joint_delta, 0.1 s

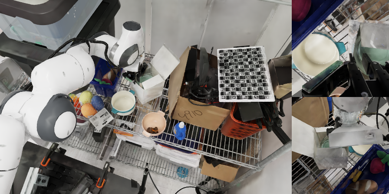R joints 4 63 -17 -57 17 118 113, 781 -71 132, 1 0 -100, 83 -56 1, 20. Camera 158 -366 1038, 51 20 -84, 37 -93 1

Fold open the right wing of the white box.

R541481455490465495543500
